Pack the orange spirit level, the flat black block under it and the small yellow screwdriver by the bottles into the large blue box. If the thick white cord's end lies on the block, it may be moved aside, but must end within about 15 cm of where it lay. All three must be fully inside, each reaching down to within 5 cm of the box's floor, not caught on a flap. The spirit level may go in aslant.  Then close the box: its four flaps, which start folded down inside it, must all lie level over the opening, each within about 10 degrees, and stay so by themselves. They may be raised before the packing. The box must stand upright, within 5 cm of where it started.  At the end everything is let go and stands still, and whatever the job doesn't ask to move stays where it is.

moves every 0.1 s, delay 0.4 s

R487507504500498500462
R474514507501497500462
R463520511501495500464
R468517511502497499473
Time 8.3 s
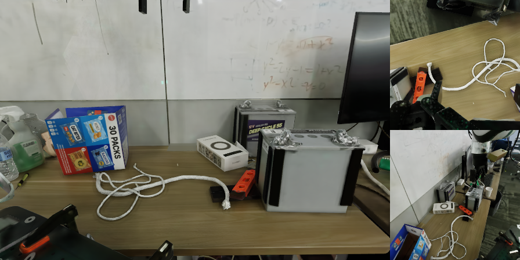C519 R486481361493600493404496527088e436407259

R466517511502497499483
R465517511503498499492
R460519512503497499500
R468515509503498499500
R467516509503498499500
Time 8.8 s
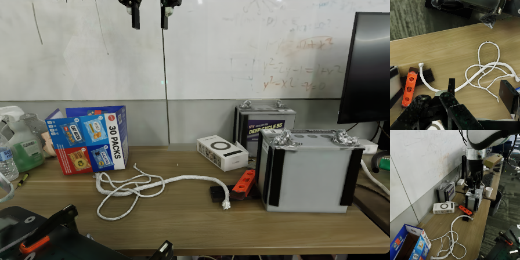C519 R478486364494599491402496521055e436407259

R465517510504498500500
R461519512504497500500
R468516509503498500500
R467517510503498500500
R466518512503498500500
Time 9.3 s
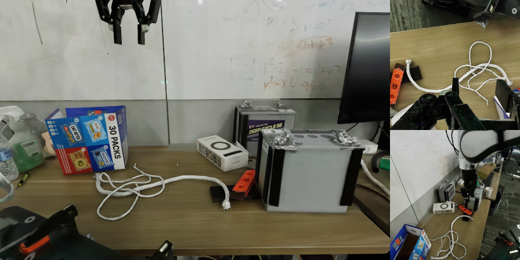C519 R465492368495599491401496515051e435407259

R461521514503498500500
R468517512
R467518512502498500500
R465519514502498500500
R461522515502497500500
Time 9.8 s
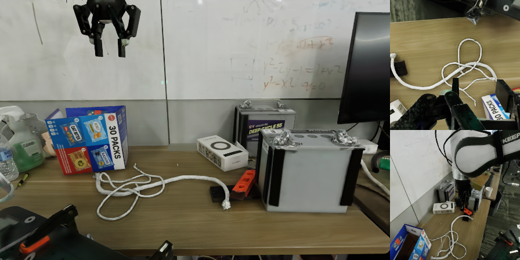C519 R453499371496600493401496509051e435407260

R468518513
R466519513502498500500
R465519514502498501500
R460521515502497501500
R467518512
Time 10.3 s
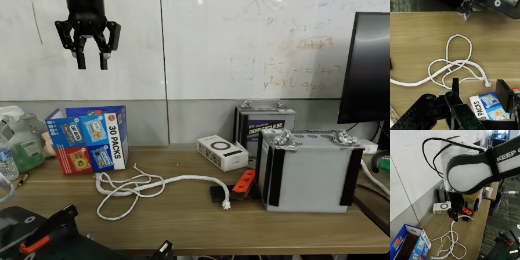C519 R440506375497600494400497504051e435407263

R466519513502498500500
R464519515502498500500
R460520516502497500500
R467516514
R466516516501498500500
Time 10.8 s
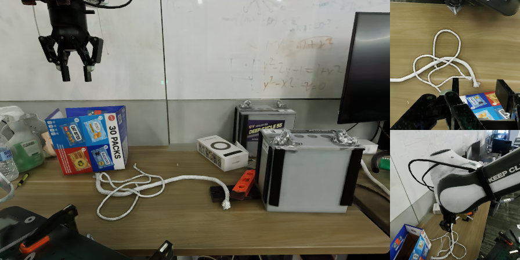C519 R427513379498600494400498498051e435406269

R465517519502497500500
R461519521502496500500
R468516518502497499500
R467517518501497499500
R465517520502497499500
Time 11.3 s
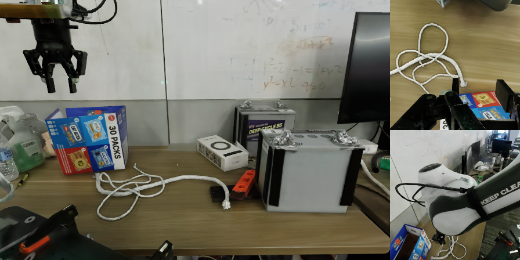C519 R415520382498600495400497493051e435406276

R461519521502496499500
R468516519502497499500
R466517519501497499500
R464518520501497499500
R459520521502496500500
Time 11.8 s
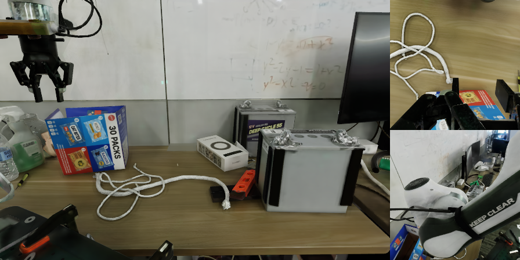C519 R402526386498600496401498487051e435407285

R466516519502497500500
R464518519502497500500
R463518520502497500500
R458520521502496500500
R465517518
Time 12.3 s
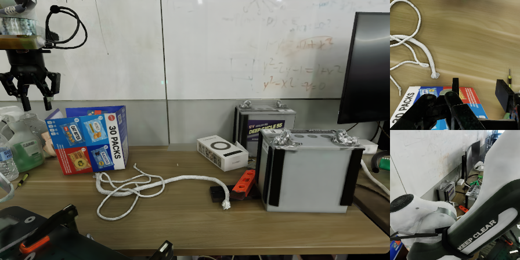C519 R390533390499600497402498481051e434410297

R464518519501497500500
R462519520502497500500
R458521522502497500500
R465518519
R466522520502498500500
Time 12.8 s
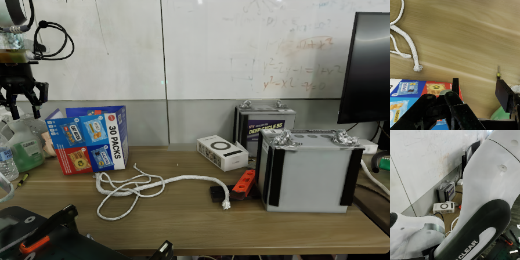C519 R377540394499600498403499476051e432415308

R467525522502498500500
R465529523503497499500
R465535523502498499500
R467540523
R469542524502499500500
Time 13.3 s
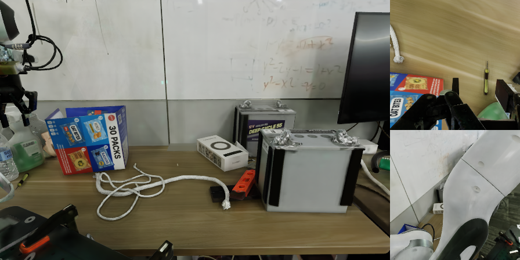C519 R365547397500600498404499471051e429421318

R473545525
R476546525
R479545524
R484535521
R486531519503501500500
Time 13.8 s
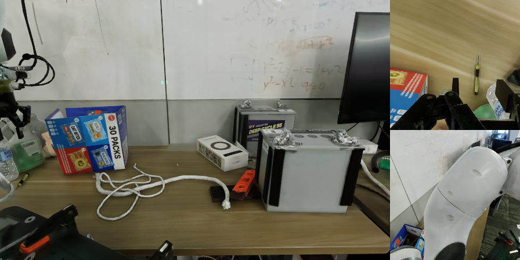C519 R354559401500600498406500467051e423431328

R488525518503501500500
R489522517503501499500
R490519516503501499500
R491516516503501499500
R492514515503501500500
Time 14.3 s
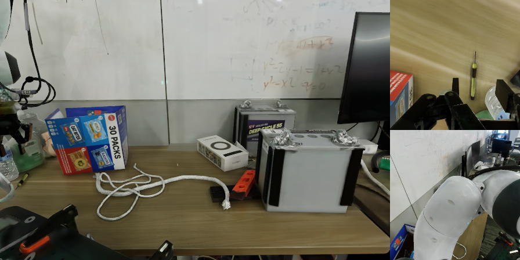C519 R348574405500600497406499466051e418443336

R494512514503501500500
R495511513504501499500
R495510513504501499500
R494510512504501499500
R495507512503501500500
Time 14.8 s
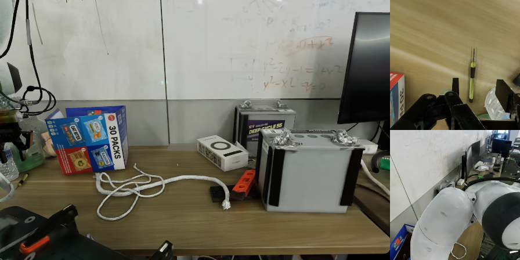C519 R346581407500600497406499466051e415449339

R496505511503501500500
R498502511503501500500
R498501510503501499500
R499500510503501499500
R499500510503501499500
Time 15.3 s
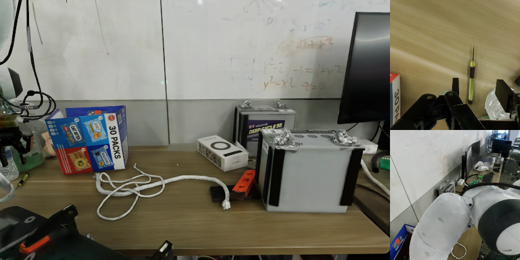C519 R345584408500600497406499467051e414451340

R499501508
R499501505
R499501502
hold
hold
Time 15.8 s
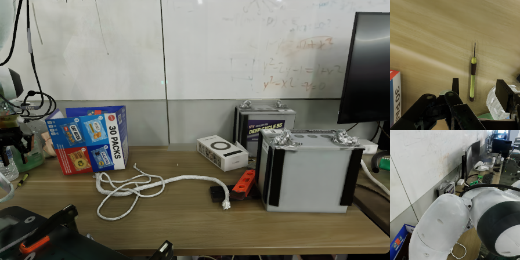C519 R345584409500600499406500467051e414452340

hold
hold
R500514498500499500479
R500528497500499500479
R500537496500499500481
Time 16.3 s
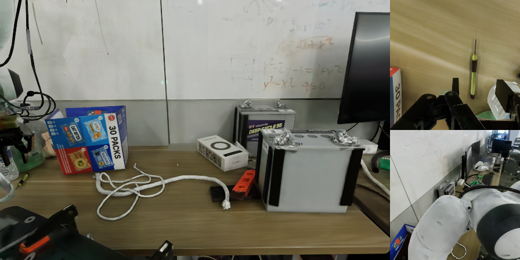C519 R344585410501600500405501468051e413453341

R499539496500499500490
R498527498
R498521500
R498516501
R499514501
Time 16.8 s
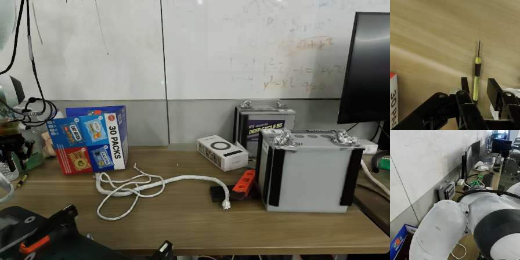C519 R345591409501600500406501467030e412456342

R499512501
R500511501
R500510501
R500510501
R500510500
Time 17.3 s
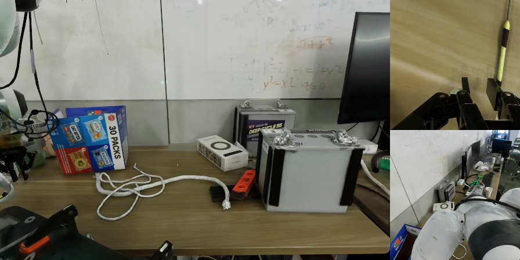C519 R345600408501600500406501466029e410462343

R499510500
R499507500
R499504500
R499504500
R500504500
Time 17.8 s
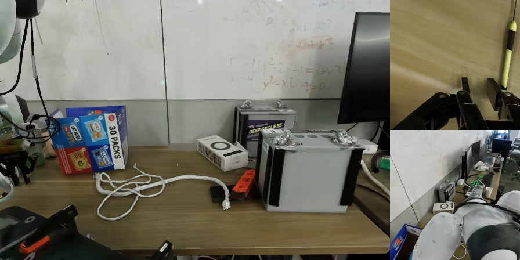C519 R345603408501600500406501466029e409464344

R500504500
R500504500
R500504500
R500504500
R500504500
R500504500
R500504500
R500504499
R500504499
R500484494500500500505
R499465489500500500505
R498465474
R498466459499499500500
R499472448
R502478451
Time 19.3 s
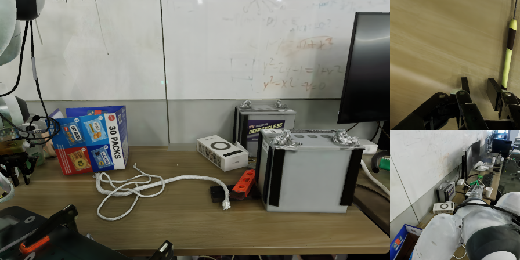C519 R344604409501600501406501466032e409464344

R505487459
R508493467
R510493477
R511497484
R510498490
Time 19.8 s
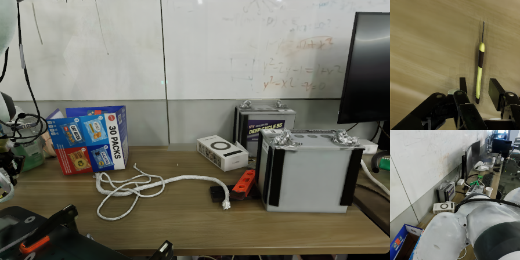C519 R340599399500600501406500466035e408458341

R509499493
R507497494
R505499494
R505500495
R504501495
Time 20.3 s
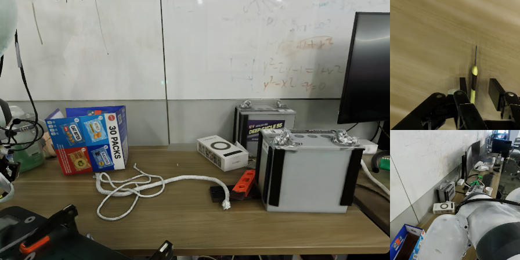C519 R341602393500600500406500466035e407457340

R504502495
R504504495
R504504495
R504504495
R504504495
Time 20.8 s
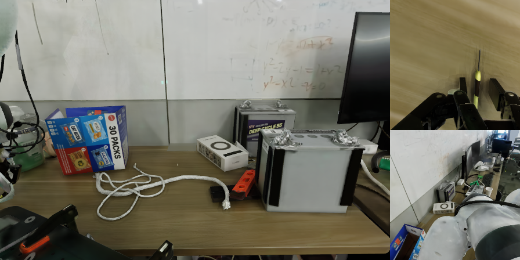C519 R342604392500600500406500466034e406458340

R504504495
R504504495
R504503495
R504504495
R504504495
R504503495
R504504495
R504504495
R504503495
R504504495
R502501498
R500498501
R500498501
R500498500
R501498499500499500466
R501498499499499499466
R502498499499499499468
R502499498499499499478
R504496497499499499487
R504496497499499499489
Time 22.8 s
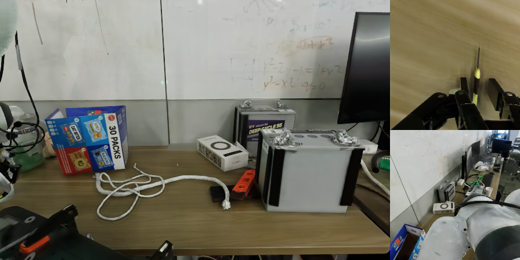C519 R341604393500600501406500466027e406458340

R504496497499499499489
R504496497499499499489
R504496497
R504496497
R504496497
R504496497
R507480493
R510464490
R511441488
R512422487
R511411488
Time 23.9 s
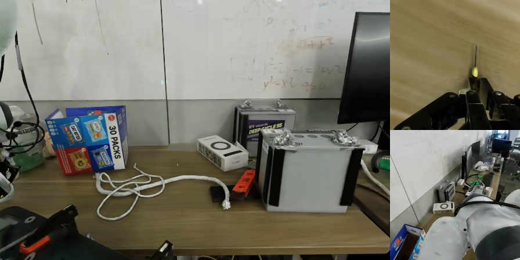C519 R341604393500600501406500466012e407457339

R510431488
R509431488
R507432487
R504425488
R504417490
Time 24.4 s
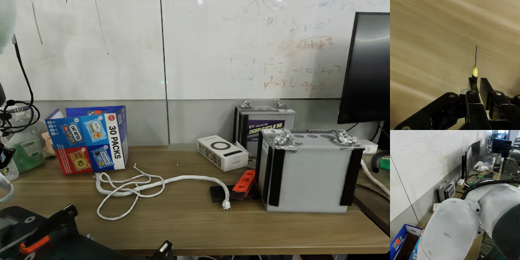C519 R342585393501600502406501465012e411445335

R504413491
R506415492498501501490
R507419494
R514433502499506501490
R520445511499510502490
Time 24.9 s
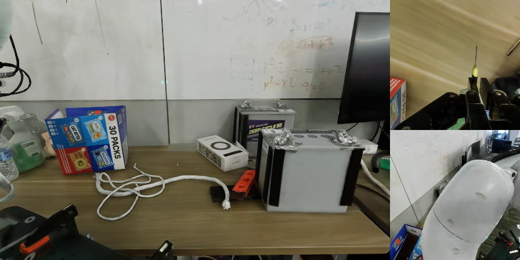C519 R343560392501600502406502465012e417430325

R525464520499514502490
R529478527499517502490
R526487528499517502490
R525492530499519502490
R524493530499520503490
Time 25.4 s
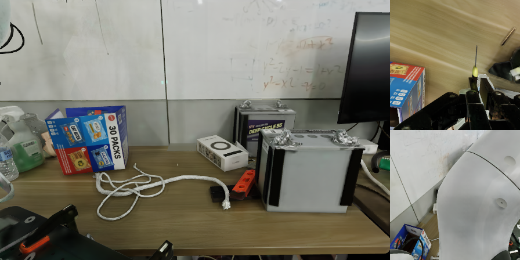C519 R348534394503600502404503471012e423420314

R522493531499520503490
R522494533500520503490
R522495534500521503490
R521496534499521503490
R521497535499521503490
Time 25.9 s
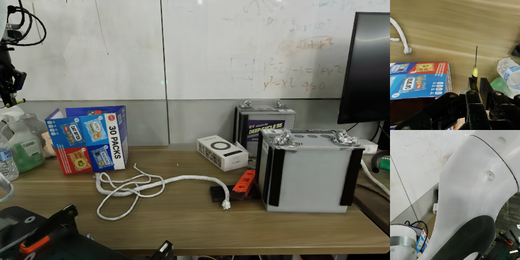C519 R362530405504600503401504490012e426419314

R521497537499521503490
R520498537499520503490
R520498537499521503490
R521498538500521503490
R520498537500521503490
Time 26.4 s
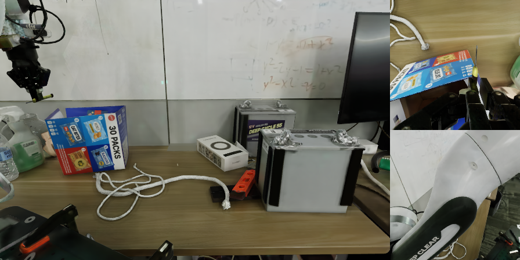C519 R375529416505600505401504514012e428420316

R521498538500521504490
R520498538500520504490
R519498537500519504490
R510498528499515503490
R506499525499513503490
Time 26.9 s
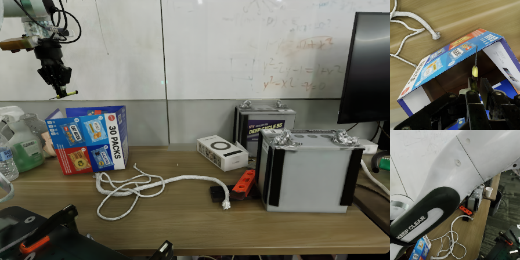C519 R388528428506600506407504537012e430423321

R503499522499512503490
R503498521499511504490
R503498519499510504490
R501499517499509504490
R500499515499508503490
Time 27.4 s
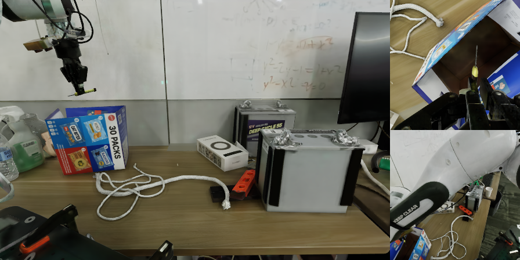C519 R398528438507600506415503553012e431427326

R498499513499507503490
R497499513499507503490
R498499512500507503490
R498499512500506504490
R496499509499505504490
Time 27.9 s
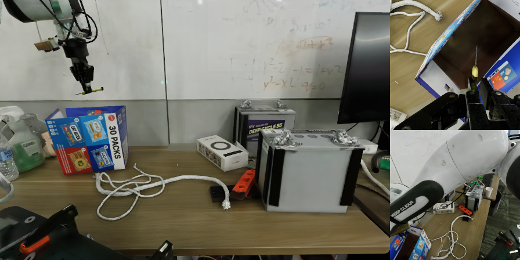C519 R402528443508600505420503561012e432429328

R494499507499504504490
R492499506499503503490
R492499505499503503490
R492499505499503503490
R492499505499502503490
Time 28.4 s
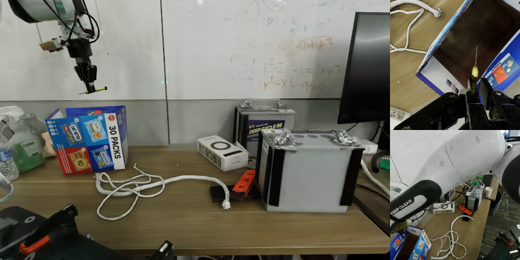C519 R404528445508600506423502564012e432430330

R492500504499502503490
R494500503
R496501502
R497500500
R498500499
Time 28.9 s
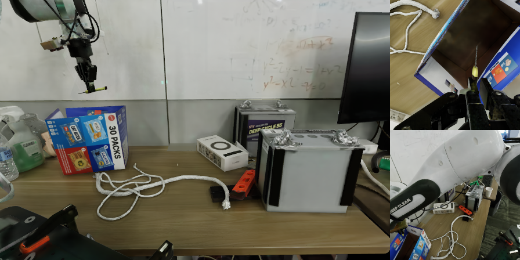C519 R403527446506600505424502565012e432431330

hold
hold
hold
hold
hold
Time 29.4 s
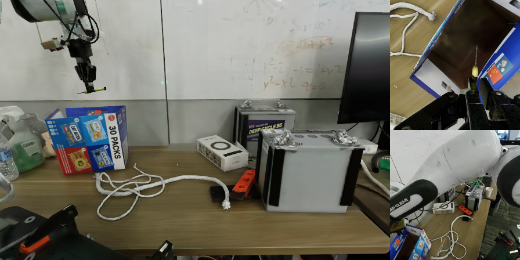C519 R402528447505600504425501566012e432432332

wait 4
R500514501502503498490
R499529503504506496490
R498538504505507495490
R498547508507508494490
R499552510508508493490
R500548511508508493490
R501548511507507494490
R502547511507506494490
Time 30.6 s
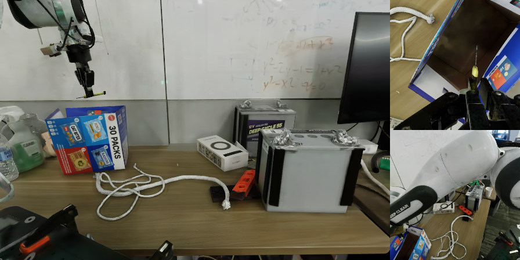C519 R401534446507600504429502571012e430434333

R503543511507505495490
R504545510506502496490
R505546509505500497490
R506543509504499498490
R506545509504499498490
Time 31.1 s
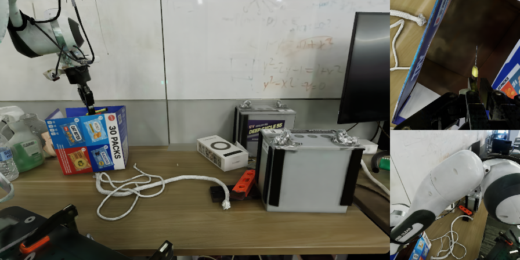C519 R400551447514599507438503579012e426440337

R506546509504498498490
R505543509504498498490
R510528510504498498490
R515513510505498499490
R519500511505498499490
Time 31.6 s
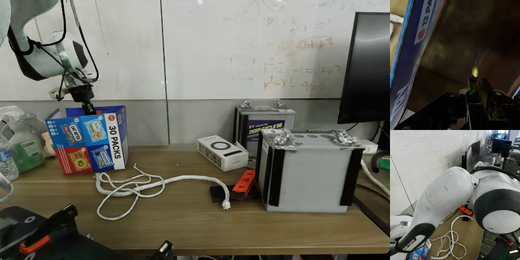C519 R401567447516598508441503580012e424447341

R522493509504498499490
R524492506503497499490
R524491503503496499490
R520492501503495499490
R513488499502495499490
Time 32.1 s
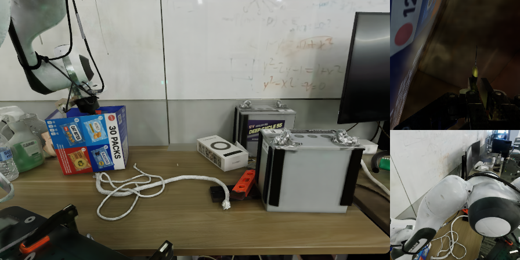C519 R405576447516598509441502581012e424451343

R508485498502495499490
R504481497502495499490
R503479496502495499490
R504483495501495499490
R504489494500495499490
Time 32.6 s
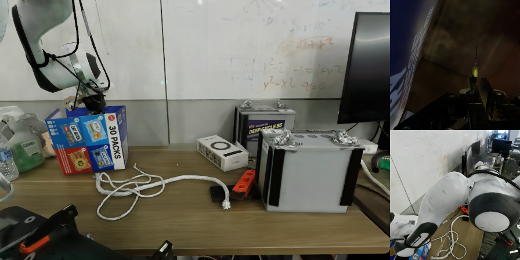C519 R411574449517598510443502582012e427450343

R504494493500495499490
R504497493500495499490
R504497493500496499490
R504496494500496499490
R503496496500496499490
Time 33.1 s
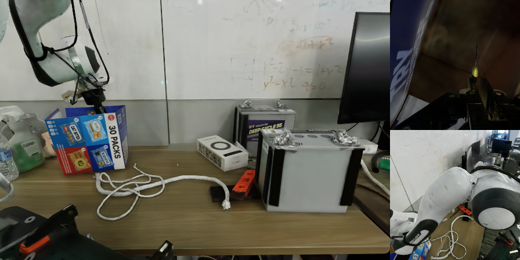C519 R411569450516598512442500582012e427447342

R503497498501497499490
R502498500
hold
R500501502
R500501502
